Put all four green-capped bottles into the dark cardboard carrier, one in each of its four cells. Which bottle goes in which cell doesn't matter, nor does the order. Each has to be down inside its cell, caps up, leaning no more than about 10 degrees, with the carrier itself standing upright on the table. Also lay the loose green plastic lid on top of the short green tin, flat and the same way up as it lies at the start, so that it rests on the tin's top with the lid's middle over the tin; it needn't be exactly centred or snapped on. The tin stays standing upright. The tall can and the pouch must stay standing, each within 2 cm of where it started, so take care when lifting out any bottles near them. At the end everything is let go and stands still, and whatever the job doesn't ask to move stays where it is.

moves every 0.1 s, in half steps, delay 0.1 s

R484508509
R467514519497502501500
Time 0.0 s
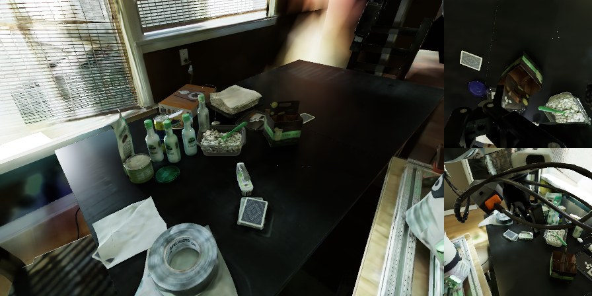C537 R580541403497597523444517419089e643464286

R439526536
R414534550497506503500
R385546568495508502494
R364554582493510502494
R349562593491510501492
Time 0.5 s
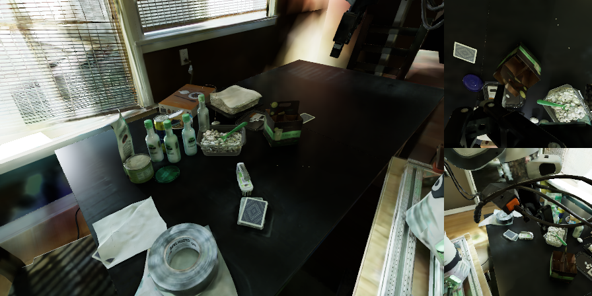C537 R567547409495597523442516420082e635457299

R342566601489510500500
R338570606489512500494
R336572610491512501500
R334572611491512501494
R334572609491512501500
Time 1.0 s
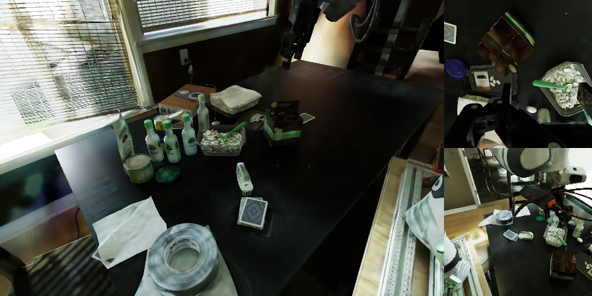C537 R540559425494598518438510422076e610451325

R332570610493512502495
R332570610493510502500
R330570609495510502494
R331572607492510503500
R334572604492512503494
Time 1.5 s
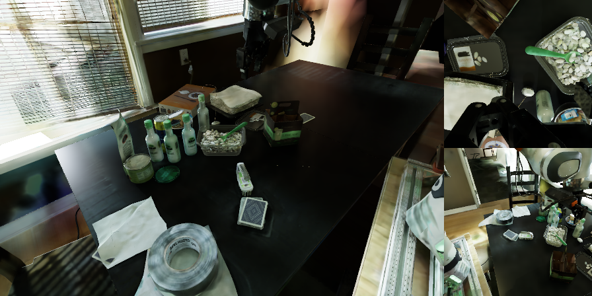C537 R511572441494599515434507425066e584460346

R340570600490512503500
R349564593491510501495
R357560590491510501500
R371552582490510503500
R379548577490510503500
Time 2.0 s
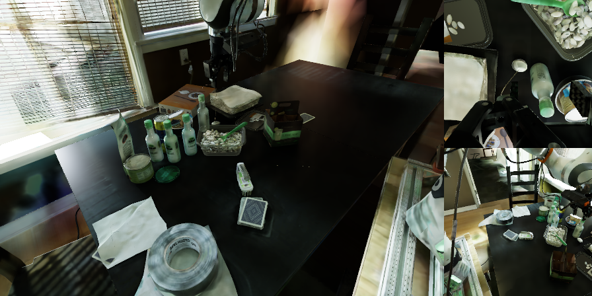C537 R486583456494599512430504428061e565479361

R398540567492508503500
R412534560492506503500
R435524545494506504500
R450516534494506504500
R468508522494504504500
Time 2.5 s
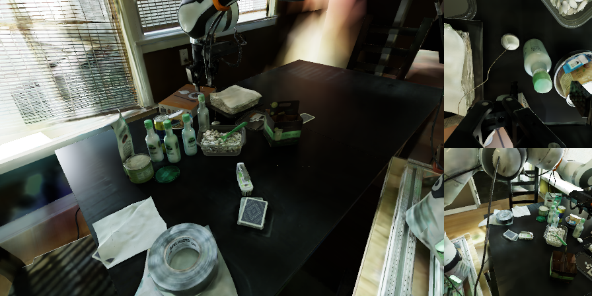C537 R473589464494599510429503430061e556497370

R480500513494504504500
R486498507494504504500
R492496503495504502500
R494496500495502502500
R494498498495502502500
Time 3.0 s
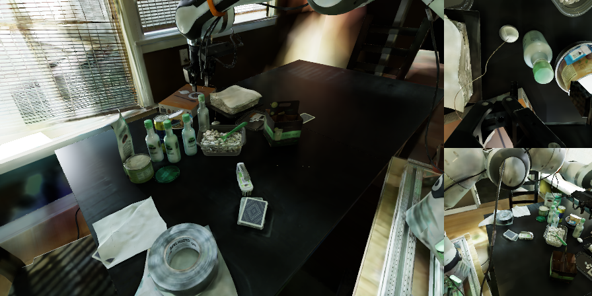C537 R471590466493599510428502430061e555503372

R496498499
hold
hold
hold
hold
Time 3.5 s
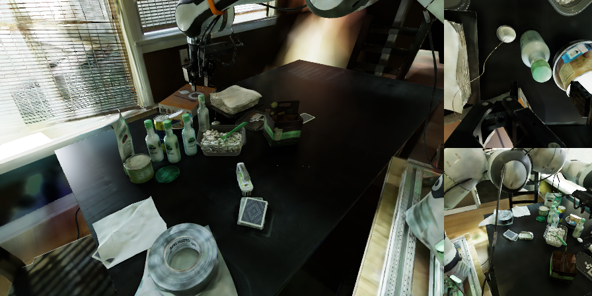C537 R470590466492599508428500431061e555504373

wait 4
R501516498
R501532498
R500544500
R497552501
R496550505
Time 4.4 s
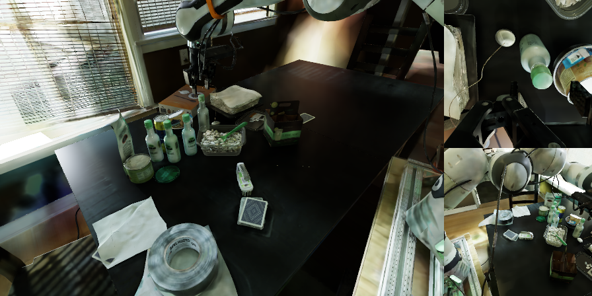C537 R471594465494600507428500431061e555506373

R493546506
R493540508
R493534508
R493522508503500503460
R493512508503500503460
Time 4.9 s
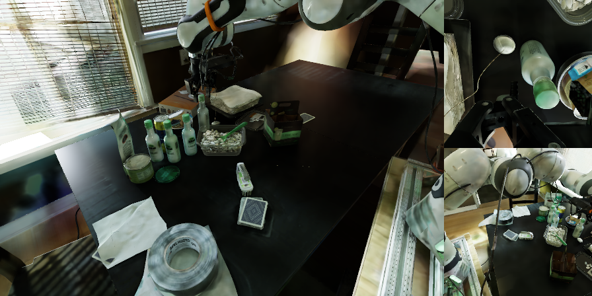C537 R471602465494600506428500431059e554509374

R492504510505500504460
R492500510505500504460
R492500510505500504462
R493502506503500503472
R496502505501500503474
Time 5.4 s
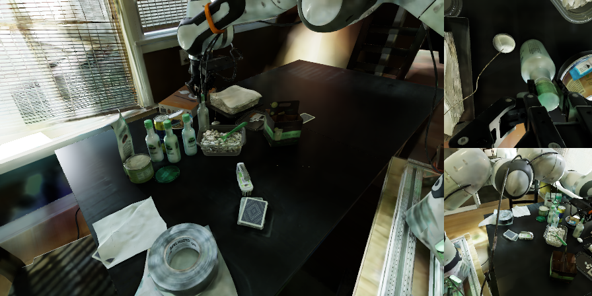C537 R470603466493599507428500431026e554510374

R499502504501500503474
R499502502501500503474
hold
hold
R503502497
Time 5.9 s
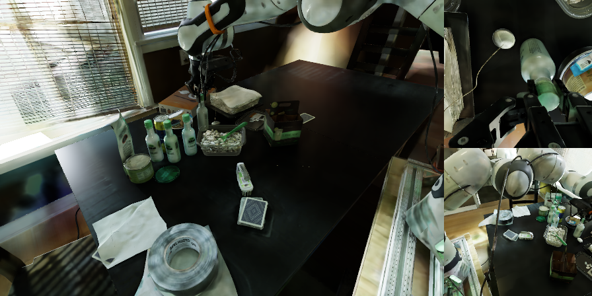C537 R470603466492599508427500431026e554510374

R504502495
R504480495
R504458495
R504428495
R504398495
R507376492
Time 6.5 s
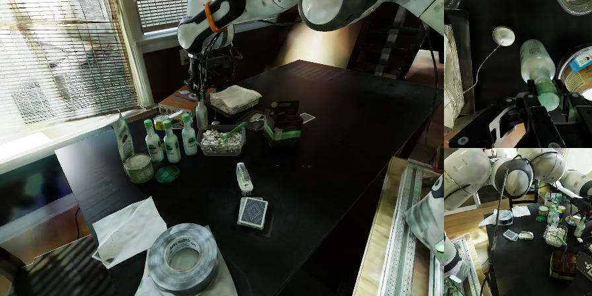C537 R469598467490599510427500431026e554508374

R513368488496500494490
R520366487496500494490
R524370488496500494490
R534376490496500494490
R543380489497500492490
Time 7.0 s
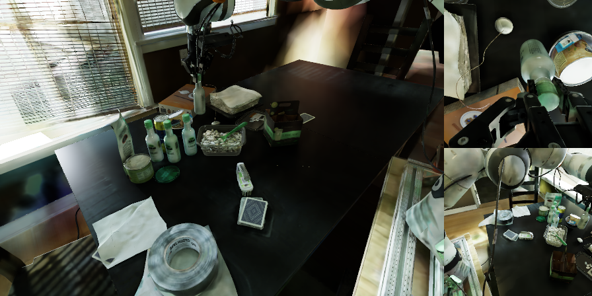C537 R469578467490599509427499431026e557499372

R558388489498502493490
R572394486498504493490
R594406479498512493490
R614416474497520490490
R633432469497526490490
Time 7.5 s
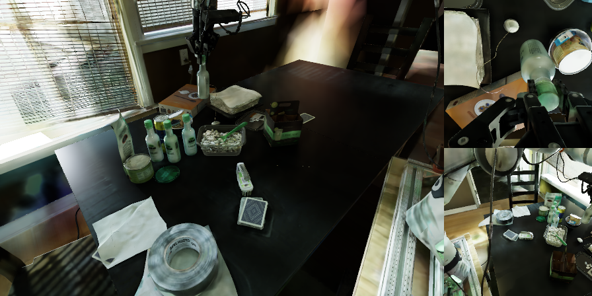C537 R478562467489599509424498435026e563488368

R644442467497530492490
R658458464498532493490
R668468461500532496490
R682476458501534496490
R692480455501536496490
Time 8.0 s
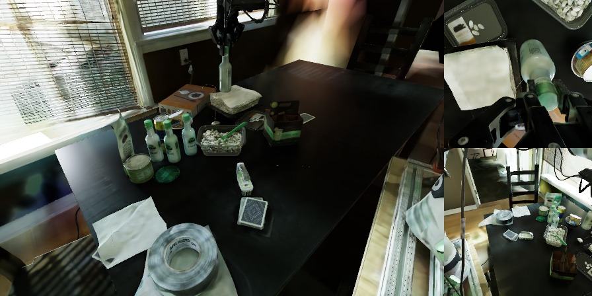C537 R502557465493599509413498451026e574472361

R700478452501538496490
R702478451501538496490
R693476452501536496490
R682478453503534499490
R654484460503530499490
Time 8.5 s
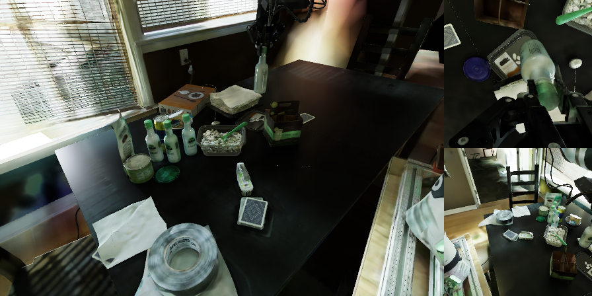C537 R536558460496600509404499472026e588459351

R632490466503526499490
R599494472503520497490
R574494482503514497490
R546488488505508498490
R527482496505506498490
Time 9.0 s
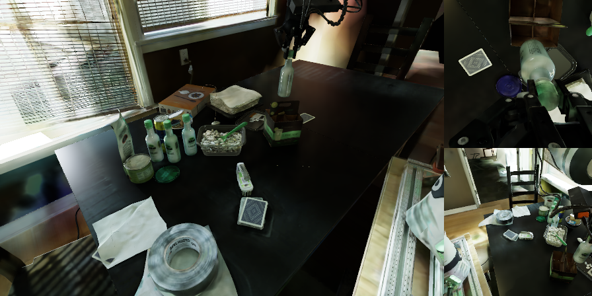C537 R554561455497600509401498484026e597455345

R517476500505504498490
R514474503
R514474503
R513474505
R512476503
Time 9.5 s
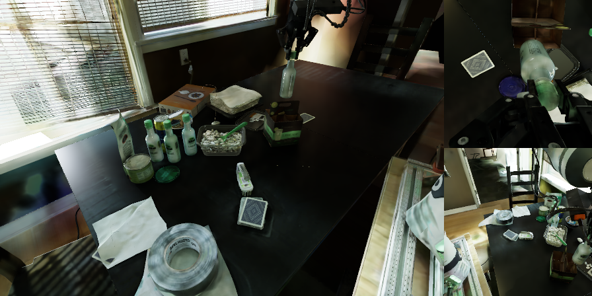C537 R555560455497599510401499485026e598454343

R510484502
R507492498
R504500495
R500504496
R498504495
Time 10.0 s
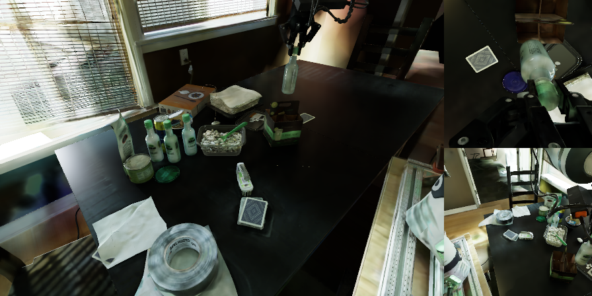C537 R556558456498599512401499486026e599453342

hold
hold
hold
hold
R500498504
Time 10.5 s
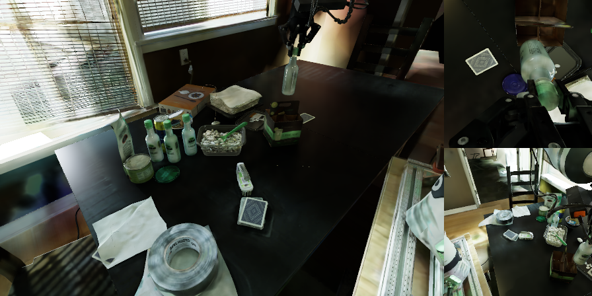C537 R556558455498599511401500485026e599453342

R500498504
R499498504
R499498504
R499498504
R499498504
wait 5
R501508498
R500512496
R501518492498502499490
R501520487
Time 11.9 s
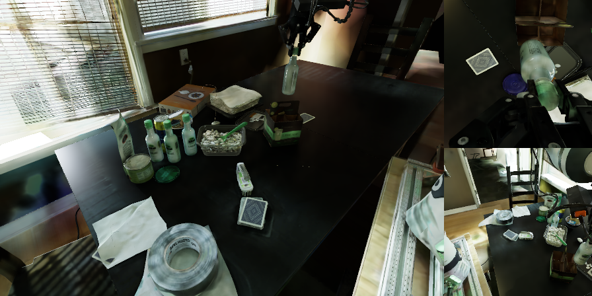C537 R556558455498599511401500485026e599453342

R501522486500504500490
R500522483
R500524483
R500524485
R499524487
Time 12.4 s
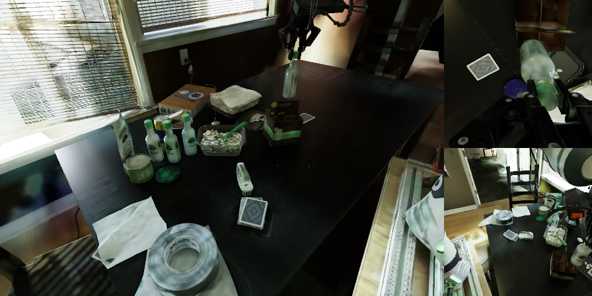C537 R556561453500600509401501487026e598454343

R498524488
R498524488506502502490
R497524490506502502490
R495524490506502502490
R495522490506500502490
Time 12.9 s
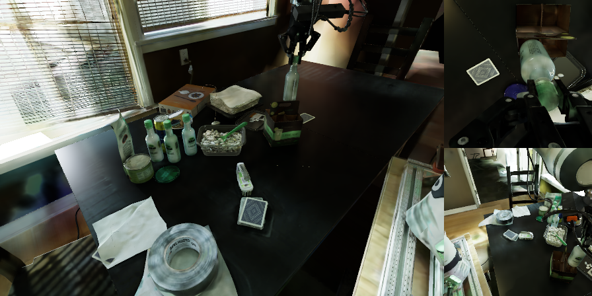C537 R556564451500600509401501487026e598454343

R497524492506500502490
R498526495506500502490
R499528497505502504490
R498528499505502504490
R496528499505502504490
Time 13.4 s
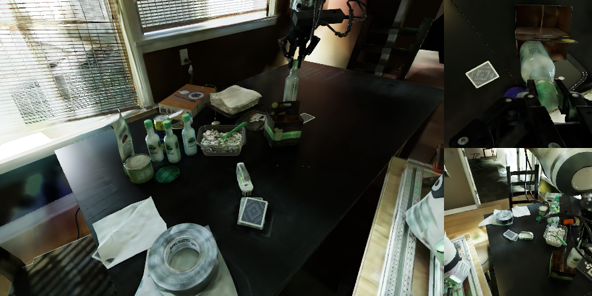C537 R556567450500600509401502487026e598454343

R496528500505502504490
R496528500505502504490
R496528500505502504490
R496528499505502504490
R494528498504502506490
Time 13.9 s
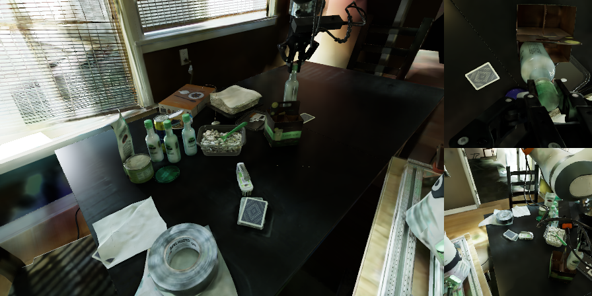C537 R557571450501600509401502487026e596454344

R494528498504502506490
R494528498504502506490
R494528498504502506490
R493528497504502506490
R493524497504502506490
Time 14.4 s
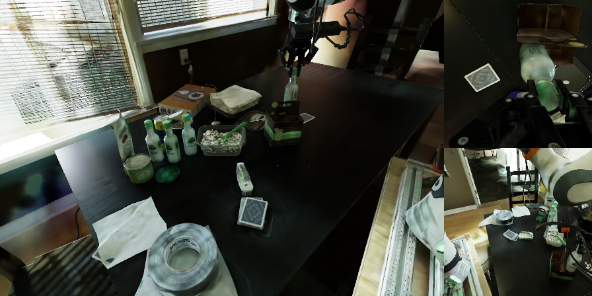C537 R557575450502600510401503487026e595455346

R493524497503502508490
R493524497503502508490
R493526497502502507490
R494528498502502507490
R494530498503500508490
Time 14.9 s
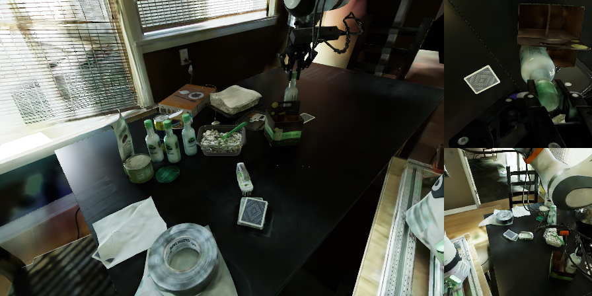C537 R557578450502600510401503487026e594456347

R494530500503500508490
R494528498503500508490
R494528498503500508490
R494528498503500508490
R494528498503500508490
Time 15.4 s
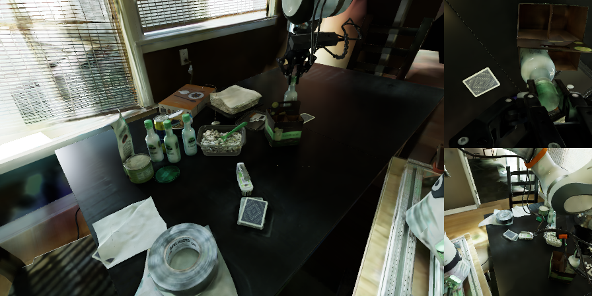C537 R557582451502599510401503488026e592457349

R497528497502500507490
R497528497502498507490
R496528499503498508490
R496528499503498508490
R498526499503498508490
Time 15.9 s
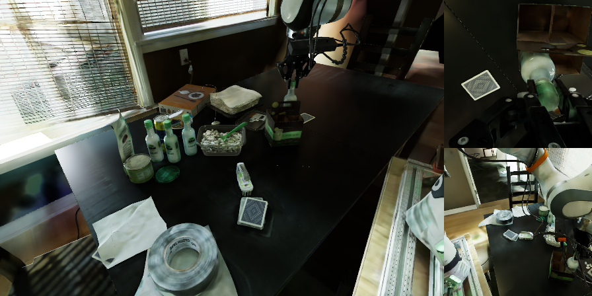C537 R557586451502599510401504488026e591458350

R499526497503498508490
R498526499503498508490
R499528497503498510490
R497528497501498509490
R499528497502498507490
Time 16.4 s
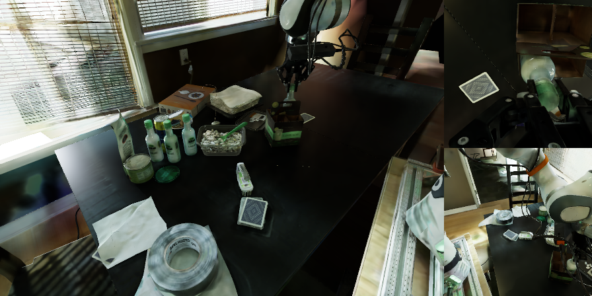C537 R557589451502600510401503488026e589459352

R498528499503498508490
R498526499503498508490
R498526499503498508490
R501526498503498508490
R501526498503498508490
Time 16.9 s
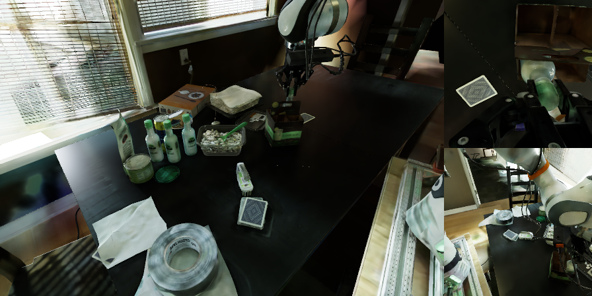C537 R557593451502600510401503488026e588461354

R501528498503498508490
R501528498503498508490
R501522498502500507490
R501522496502500507490
R501520498503500508490
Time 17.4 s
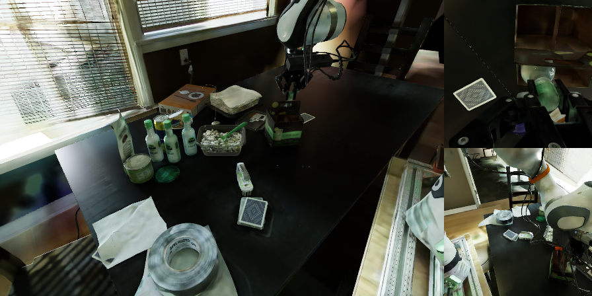C537 R557597450502600509401503488026e586462356

R500522500503498508490
R500526500503498508490
R503526499503498508490
R503528499503498508490
R503526499504498506490
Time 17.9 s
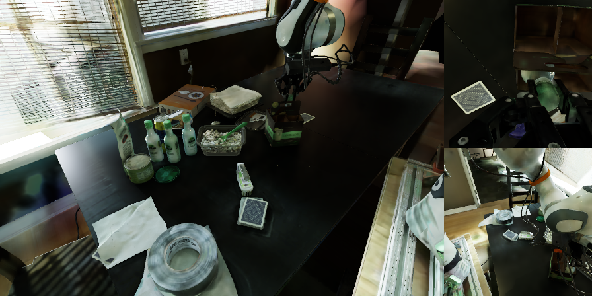C537 R557600451502600510401503488026e585463357

R501526498504500506490
R501526498503500508490
R501526496502500507490
R500500500500500500490
hold
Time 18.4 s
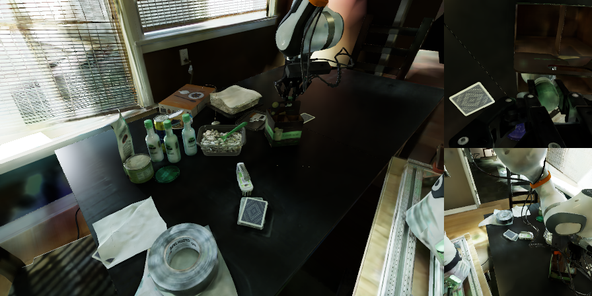C537 R557602451501599510401503488026e585464358

hold
hold
R504502500
R506502500
R504502500
R504500500
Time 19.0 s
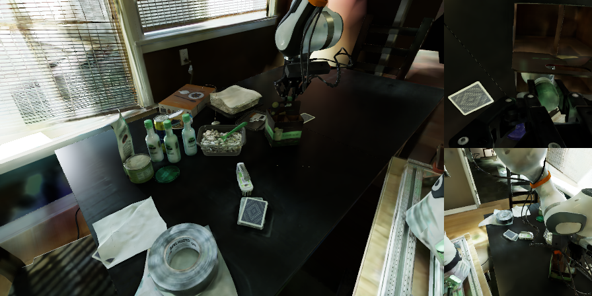C537 R557602451502599510401503488026e585464358

hold
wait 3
R501500498500500500519
R501500498500500500519
R501500498499500502519
R501500498499500502511
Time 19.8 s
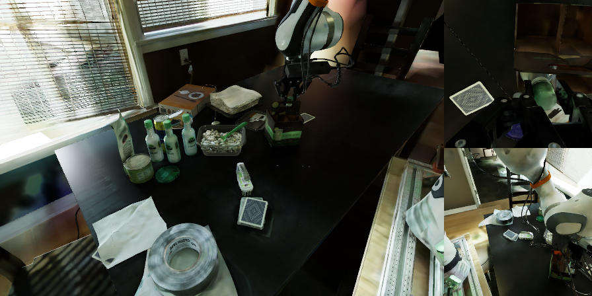C537 R557602451502599510401503488042e585464358

hold
hold
hold
hold
hold
R497500497
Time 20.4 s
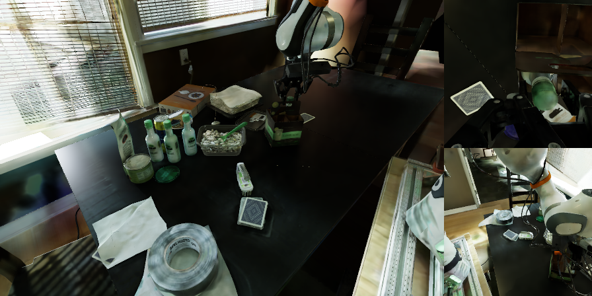C537 R557602451502599510401503488044e585464358

R495500496
R495500496
R495480496
R497458497
R493428497
R489406496
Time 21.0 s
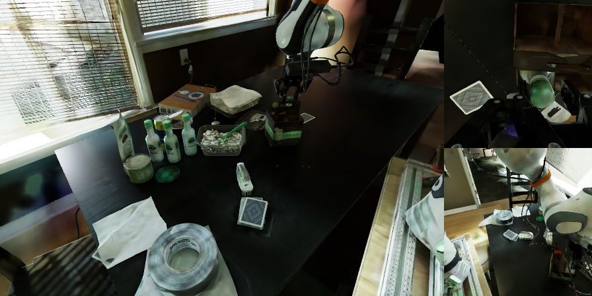C537 R556598451501600510401502488044e586462356

R481392493
R474390490
R457398483501504496500
R443408480500506494500
R416424473498510493500
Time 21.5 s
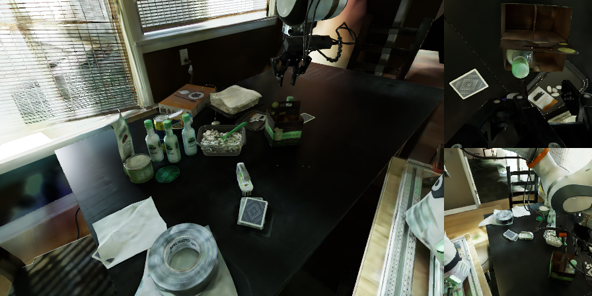C537 R549579449498600509401499487044e591457348

R394436469498514495500
R368458465498516495506
R353476464498518495506
R344494464496518494507
R340506469497518492500
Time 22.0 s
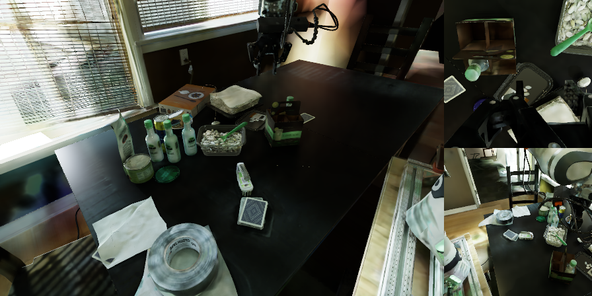C537 R525568439498600506400498495050e588457345

R338516475497518492500
R333518477496518494500
R330524478497518497500
R328526477497518497500
R331544476495518496506
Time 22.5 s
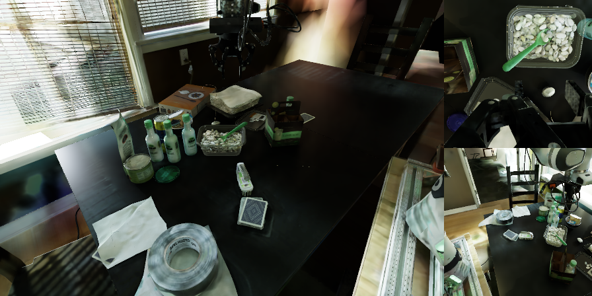C537 R495569431499600503400499503052e575463348

R334562475495518496506
R350584482497518497505
R366598486497516497500
R393598492500514496500
R411592497500512496500
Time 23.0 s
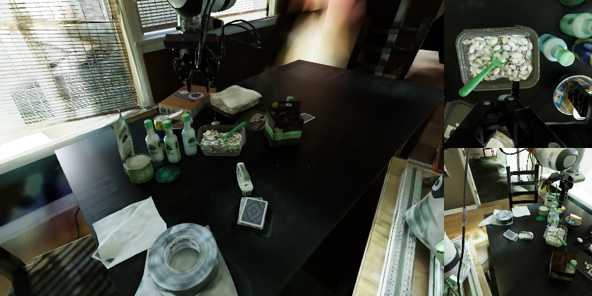C537 R470580424499600500400499510058e561475352

R433572501500510496500
R445556502501508498500
R463538502501506498500
R473524502501506498500
R482516502501506498500
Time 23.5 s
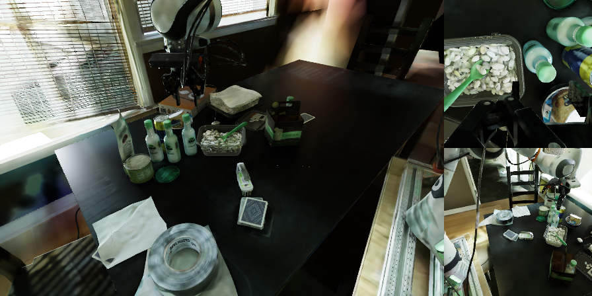C537 R463588424499600499401499512058e554484354

R487514499501504496500
R490514498
R490516498
R492516499
R493514502
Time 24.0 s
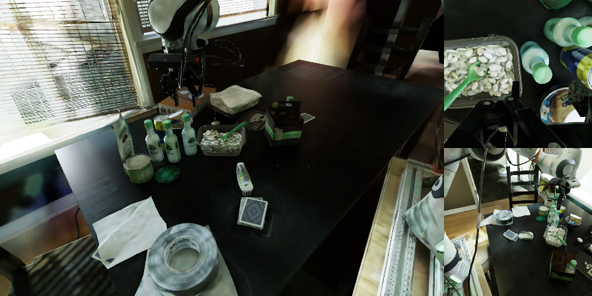C537 R461589423499600499401500513058e553485355

R499508504
R502500505
R504496506
R505494504
R504496501
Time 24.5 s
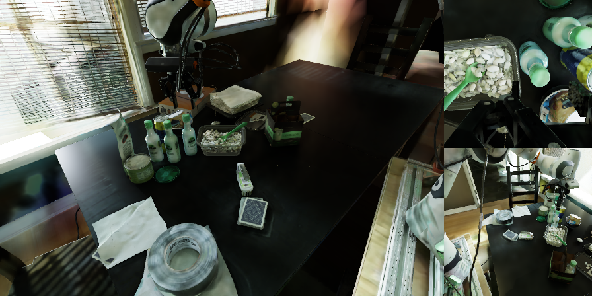C537 R461590424500600500401500514058e552487355

hold
R503500497
R503500497
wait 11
R500496500
R498512499
R497528497
R496542499
R491552501
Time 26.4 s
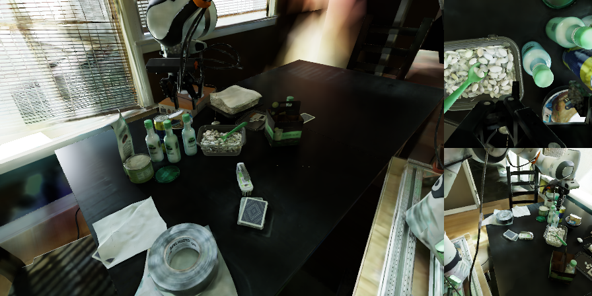C537 R462592423502600499401502514058e551487355

R487556506
R484558507
R484554509
R482550508
R482536508502502505460
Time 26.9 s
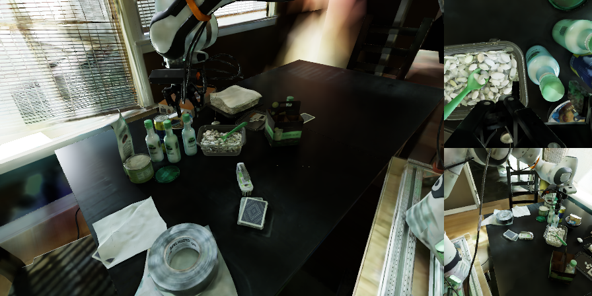C537 R463600422503600499401503514058e550489355

R482526508502502505460
R482516508502502505460
R482514508500502504460
R482512508500502504465
R484514507500502504474
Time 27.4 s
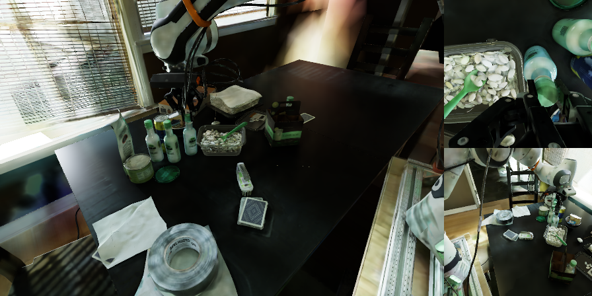C537 R462601423502600500401502514026e550490355

R487512506499502504474
R491512505499502502474
R491512505
R494512504
R497512503
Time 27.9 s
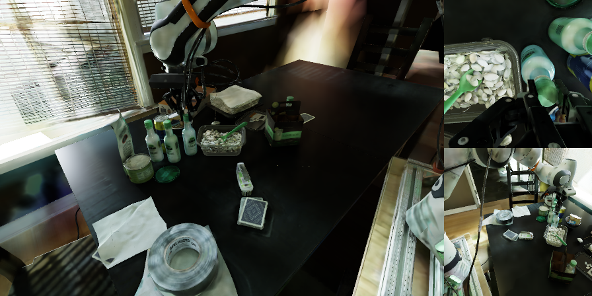C537 R461601423501600500401501514026e549491355

R497512501
R499490502
R499468502
R499432502
R499396502
R504360500
R512334496
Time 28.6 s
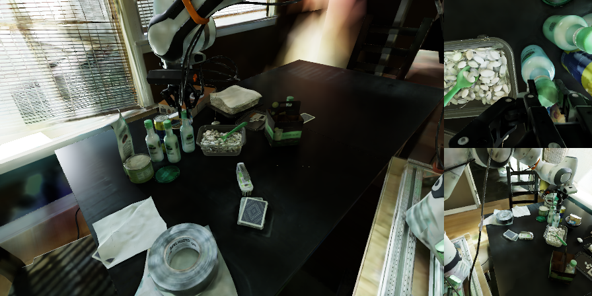C537 R459595424499600501401499514026e551489355

R532322495
R548324498
R579336501497498497490
R604350502498494495490
R644378505498488495490
